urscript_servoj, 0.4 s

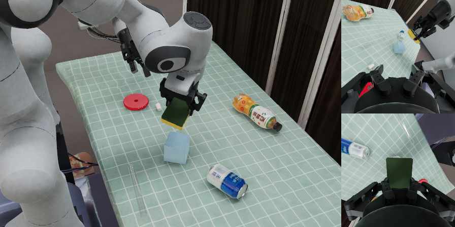R joints -5 -7 27 -145 27 140 89, 415 -49 190, -2 24 -97, -73 66 18, 55. L joints 32 -4 -14 -152 -58 112 53, 370 197 174, 3 -81 -59, -63 -48 61, 85. Camera 77 -880 901, 27 73 -63, 94 -35 0
servoj([-0.0919, -0.1257, 0.4730, -2.5392, 0.4689, 2.4433, 1.5505]) # right
rq_move(89) # right
servoj([0.5655, -0.0634, -0.2393, -2.6565, -1.0092, 1.9617, 0.9317]) # left
rq_move(1) # left

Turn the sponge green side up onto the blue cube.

servoj([-0.0754, 0.1108, 0.5246, -2.5225, -0.1096, 2.6158, 1.9461]) # right
rq_move(134) # right
servoj([0.5320, -0.1509, -0.3586, -2.8162, -0.7227, 2.4840, 0.9517]) # left
rq_move(0) # left
